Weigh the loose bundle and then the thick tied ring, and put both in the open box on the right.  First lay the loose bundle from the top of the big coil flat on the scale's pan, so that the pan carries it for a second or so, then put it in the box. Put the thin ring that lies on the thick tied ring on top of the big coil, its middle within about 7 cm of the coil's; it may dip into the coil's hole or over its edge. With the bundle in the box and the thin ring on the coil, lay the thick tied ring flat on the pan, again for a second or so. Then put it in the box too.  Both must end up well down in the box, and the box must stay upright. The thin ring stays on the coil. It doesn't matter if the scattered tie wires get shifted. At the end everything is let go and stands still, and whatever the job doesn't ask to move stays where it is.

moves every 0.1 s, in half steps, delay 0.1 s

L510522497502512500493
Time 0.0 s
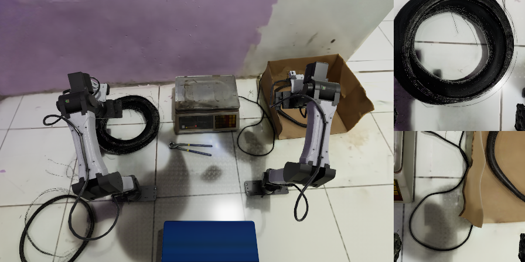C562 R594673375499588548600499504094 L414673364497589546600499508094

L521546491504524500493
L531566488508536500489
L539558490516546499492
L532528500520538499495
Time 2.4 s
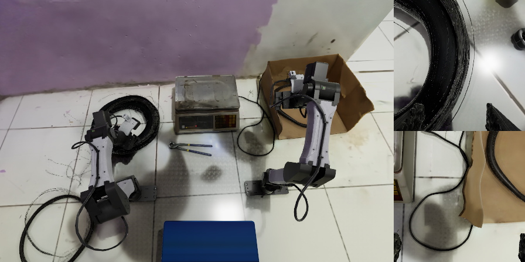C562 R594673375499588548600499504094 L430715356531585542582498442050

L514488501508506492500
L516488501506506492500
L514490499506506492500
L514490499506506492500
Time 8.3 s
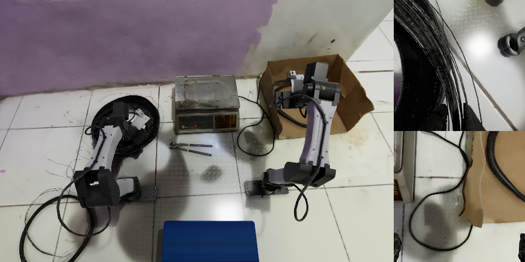C562 R594673375499588548600499504094 L441718360529592526580491441016

L533366556556534499490
L537346556558536501490
L535368558558534499490
L535372558556534499490
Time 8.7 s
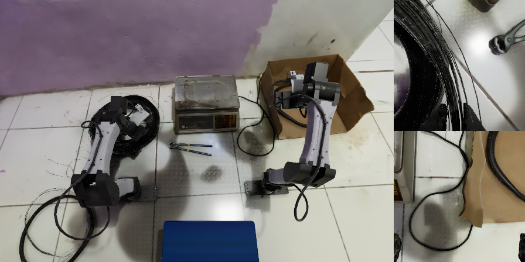C562 R594673375499588548600499504094 L441708359529592526578493438016

L535382556554534497490
L533394556552532497490
L533404558554532495490
L533416556552530495490
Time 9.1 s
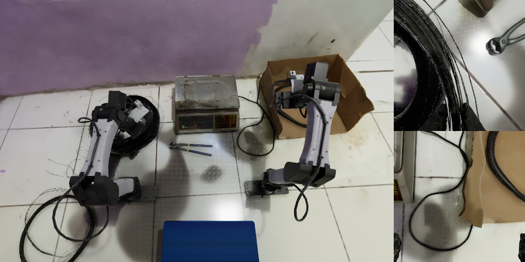C562 R594673375499588548600499504094 L442701360528592527577496436016

L535420556553528493490
L532416564557528493490
L532416566557528493490
L530418564556526495490
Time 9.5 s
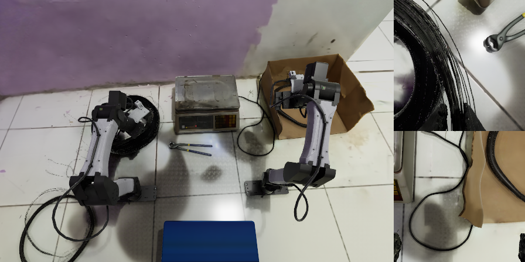C562 R594673375499588548600499504094 L442701359528592526575495434016

L526428560550522495490
L521444553544518495490
L515460549534512494490
L507474545526506496490
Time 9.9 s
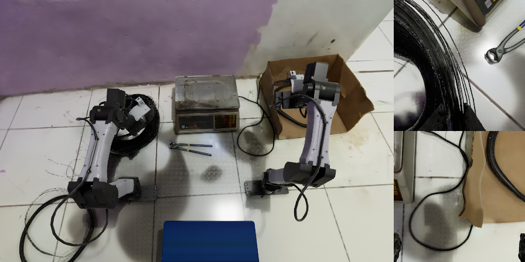C562 R594673375499588548600499504094 L445694361532588535569503428016

L504480540522502497490
L500484534518500499490
L500488528514498499490
L499492522510498501490
